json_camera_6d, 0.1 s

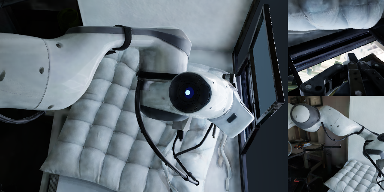R 231 14 893, 45 6 89, 7 -100 4, 0. Camera 920, 0 -48 -88
{"arm": {"position": [0.231, 0.014, 0.893], "rotation": [-0.890, -0.043, 0.454, 0.066, -0.997, 0.035], "gripper": 0.000}}

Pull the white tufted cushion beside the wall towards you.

{"arm": {"position": [0.235, 0.016, 0.904], "rotation": [-0.888, -0.037, 0.459, 0.067, -0.997, 0.049], "gripper": 0.000}}
